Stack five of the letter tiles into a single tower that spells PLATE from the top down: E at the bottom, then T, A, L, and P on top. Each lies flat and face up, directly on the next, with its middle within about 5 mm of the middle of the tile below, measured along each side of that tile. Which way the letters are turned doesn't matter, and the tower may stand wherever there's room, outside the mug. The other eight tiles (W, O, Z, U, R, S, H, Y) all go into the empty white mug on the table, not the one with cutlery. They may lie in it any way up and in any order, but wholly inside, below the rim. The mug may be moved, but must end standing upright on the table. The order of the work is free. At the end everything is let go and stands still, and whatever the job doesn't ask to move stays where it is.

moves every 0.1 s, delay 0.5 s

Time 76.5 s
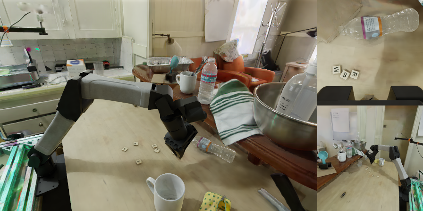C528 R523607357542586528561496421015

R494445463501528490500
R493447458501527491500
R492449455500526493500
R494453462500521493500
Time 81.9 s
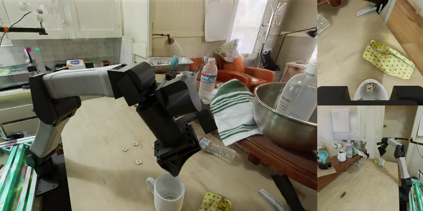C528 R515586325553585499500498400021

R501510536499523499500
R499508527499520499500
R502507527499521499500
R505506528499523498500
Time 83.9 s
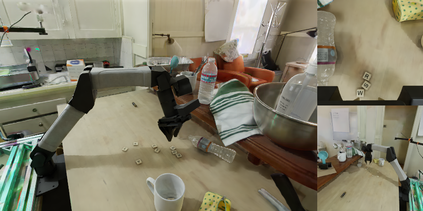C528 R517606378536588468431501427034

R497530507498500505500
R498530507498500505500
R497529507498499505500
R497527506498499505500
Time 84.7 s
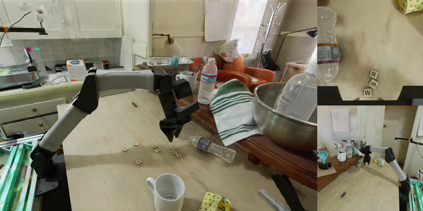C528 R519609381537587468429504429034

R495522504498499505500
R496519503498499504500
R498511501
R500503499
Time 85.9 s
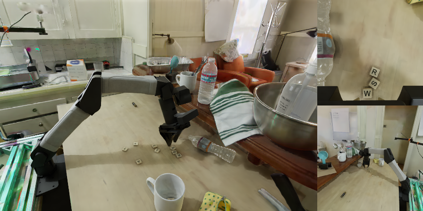C528 R518616382533588467430499429034

R500497500
R502502500
R502506500
R502508500
R501509500
R501506500
R500508500
R500511500
R500511500
R500509500
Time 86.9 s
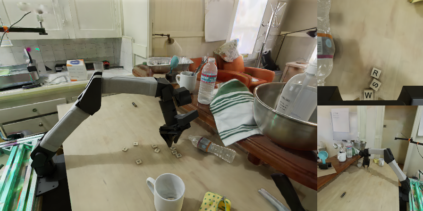C528 R519618382534588467430500429034

R499507500
R499505500
R499505500
R499505500
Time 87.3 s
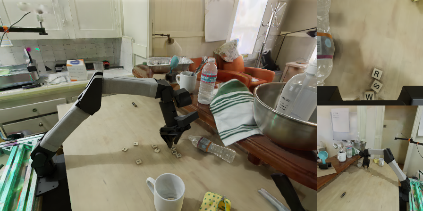C528 R519619382534588467430501429034

R500504500
R500503500
R500503500
R500503500
R500503500
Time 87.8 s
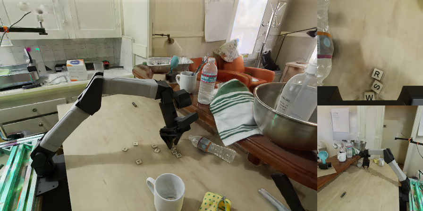C528 R519620382534588467430500429034

R500503500
R500503500
R500503500
R500502500
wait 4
R500499500500501500476
R500499500500501500476
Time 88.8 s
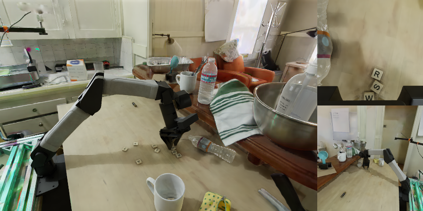C528 R519621382533588467430499429034

R501499500500501500489
R501499500500500500495
hold
hold
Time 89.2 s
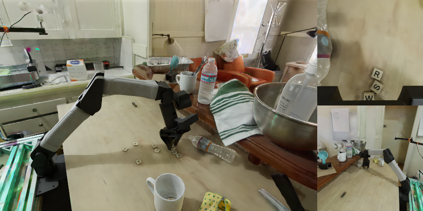C528 R519621382533588467430499429021

R505484501501500495505
R509468502502500491500
R507456493501501490500
R504444484499503489500
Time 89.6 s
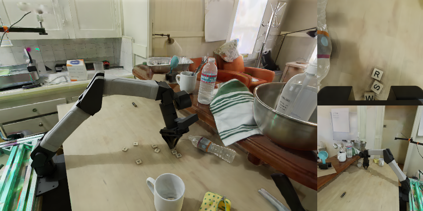C528 R519621382533588467430499429015

R497442471497505490500
R495440463496506489500
R494442457495507489500
R490450452494507492500
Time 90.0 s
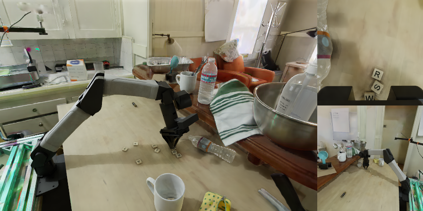C528 R520619382534588467429500429015

R488460452494507495500
R487466454494506496500
R488467454494506496500
R488463454494506495500
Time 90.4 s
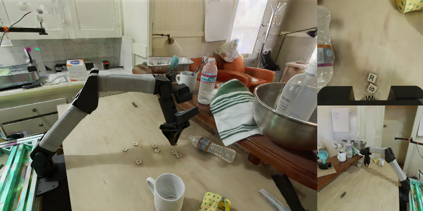C528 R520609375538585462426503433015

R489460454495506495500
R489461453496506495500
R491460452496506495500
R492458454497505494500
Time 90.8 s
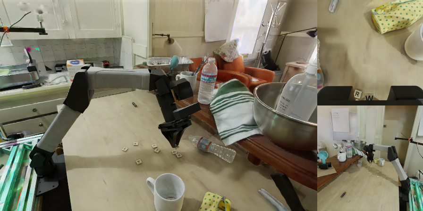C528 R519603362537581455421502439015

R493458454497504494500
R491462455498503496500
R490464455499502497500
R493472469
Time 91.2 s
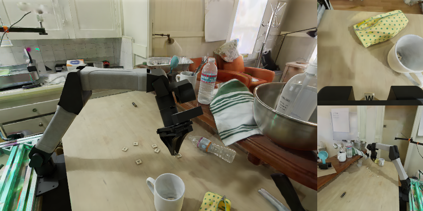C528 R517598346532580449416499446015

R492485470502498500500
R489494468504496504500
R491495474504495504500
R493507475504494503500
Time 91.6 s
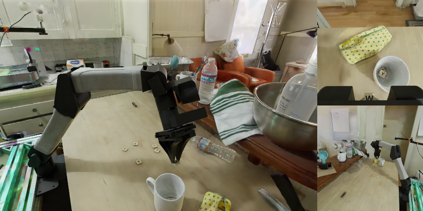C528 R515590333530578445413500451015

R494517480505494504500
R496529491506493504500
R497528498506494503500
R496526503506495503500
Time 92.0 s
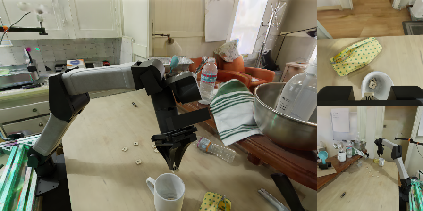C528 R513587322528579446412499453015

R497514504505496500500
R498509501504497499500
R496507500503498499500
R496504499503499499500
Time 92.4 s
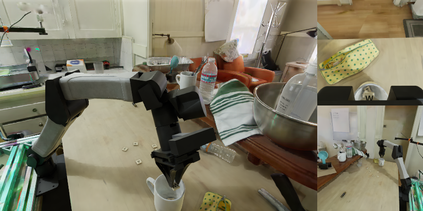C528 R513598317526583451414497449015

R495503499
R496501498
R495503498502499499500
R495502498
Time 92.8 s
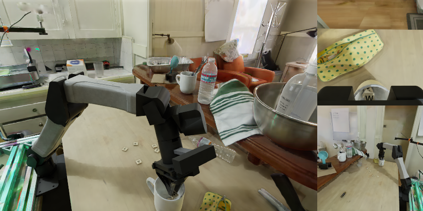C528 R514604318526585454415498448015

R495502499503499500500
R495498501503498500500
R496497501502498499500
R496497501
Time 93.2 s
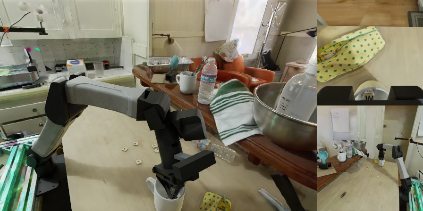C528 R514607318526585455415498448015

R496497501
R495497501
R495497501
R496495501
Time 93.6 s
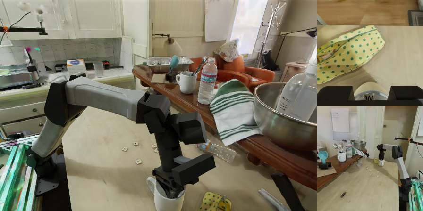C528 R513608317525586455415498448015

R497494500
R498494500
R498494499
R499494499
R501494499
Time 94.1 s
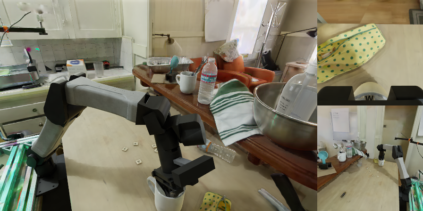C528 R513609318526587457415499447015

R501494499
R502495500
R502495500
R501496500
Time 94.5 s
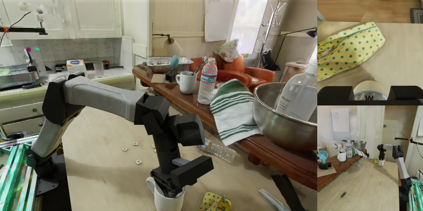C528 R512609318525587458416499446015

R502497500
R501497500
R502498500
R501498500
